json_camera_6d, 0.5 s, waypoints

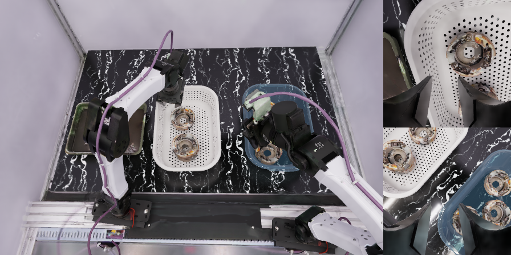R 176 3 818, -47 -32 83, 76 -62 19, 41. L -79 -92 1018, -1 11 99, 99 15 -1, 39. Camera 973, -4 -48 -88
{"right": {"position": [0.176, 0.003, 0.818], "rotation": [-0.455, -0.716, -0.529, 0.759, -0.623, 0.190], "gripper": 0.041}, "left": {"position": [-0.079, -0.092, 1.018], "rotation": [0.150, -0.982, 0.112, 0.989, 0.150, -0.009], "gripper": 0.039}}

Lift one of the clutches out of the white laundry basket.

{"right": {"position": [0.162, -0.019, 0.802], "rotation": [-0.551, -0.556, -0.622, 0.653, -0.752, 0.093], "gripper": 0.041}, "left": {"position": [-0.081, -0.095, 1.016], "rotation": [0.158, -0.981, 0.108, 0.987, 0.159, 0.002], "gripper": 0.038}}
